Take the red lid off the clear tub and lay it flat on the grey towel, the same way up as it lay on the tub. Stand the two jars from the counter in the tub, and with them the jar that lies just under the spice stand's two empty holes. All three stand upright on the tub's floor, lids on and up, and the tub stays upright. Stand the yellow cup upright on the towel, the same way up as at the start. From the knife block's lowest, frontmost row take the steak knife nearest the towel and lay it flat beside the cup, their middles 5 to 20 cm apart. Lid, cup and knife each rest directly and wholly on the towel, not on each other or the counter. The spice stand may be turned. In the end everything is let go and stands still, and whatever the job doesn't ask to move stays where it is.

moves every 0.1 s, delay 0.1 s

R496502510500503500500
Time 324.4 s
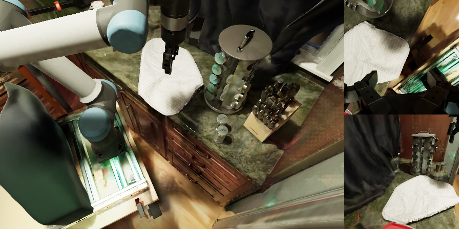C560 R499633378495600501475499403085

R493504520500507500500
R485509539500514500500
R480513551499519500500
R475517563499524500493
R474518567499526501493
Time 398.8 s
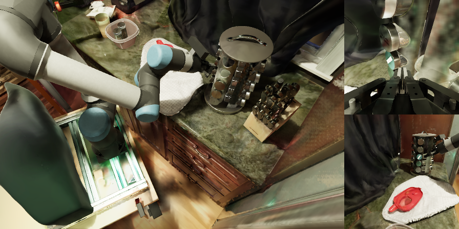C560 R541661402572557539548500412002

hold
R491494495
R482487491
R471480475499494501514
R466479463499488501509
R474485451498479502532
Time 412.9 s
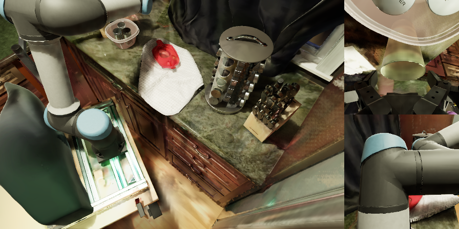C560 R400679506439576520470500405085

R497505499500500500460
R499502498500500500460
R499501498500500500460
R499501498500500500460
R499501498499500500460
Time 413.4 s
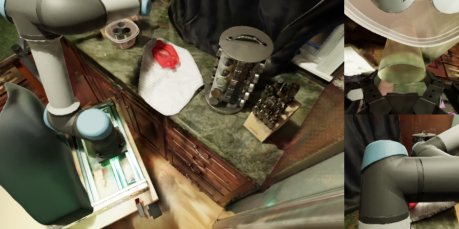C560 R399680506439576520470500405072

hold
hold
hold
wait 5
R502492506
R504484512
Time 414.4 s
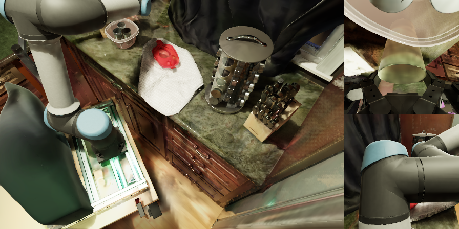C560 R399680506439577520470500405072

R513470522
R520462528
R526449529
R527443524
R525450511
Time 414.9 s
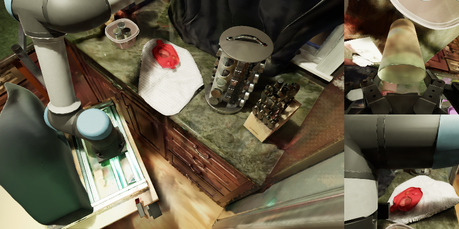C560 R406664516439577519470499405072

R523462502501501500490
R525480480501503500490
R528489464501504500490
R534496445500505500490
R537497439500506500490
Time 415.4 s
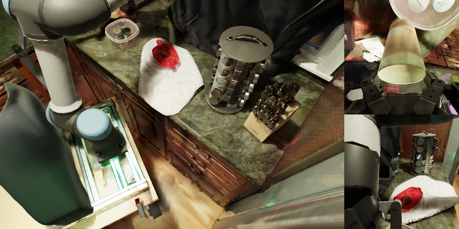C560 R418652510439576521466500406072

R540498434500506500490
R540500434501506500490
R539501434501506500490
R539503434500506500490
R539504434500506499490
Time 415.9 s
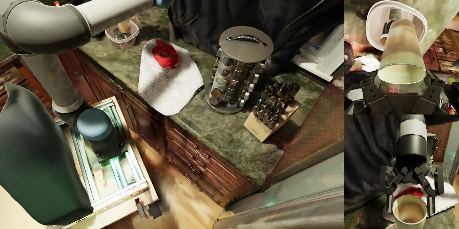C560 R436653481441576527457500409072

R539506434500506499490
R538507434500506500490
R538508434500506500490
R539508434500506500490
R539508434500506500490
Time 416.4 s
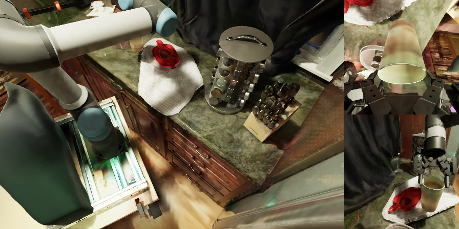C560 R456657447445576533448500414072

R537510437500506500490
R534512440500506500490
R525524455500504500490
R517534469500503500490
R507535486
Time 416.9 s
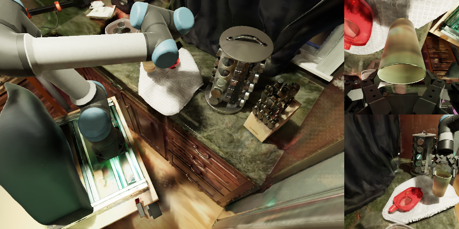C560 R470666424447576537442499419072

R503527493
R500520499
R500517499
R500510500
R500504499
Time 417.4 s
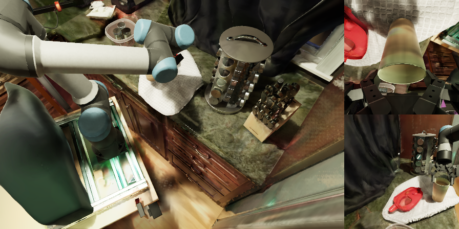C560 R471675423448576538441500419072

hold
hold
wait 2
R500500500500500500514
R500500500500500500513
R500500500500500500513
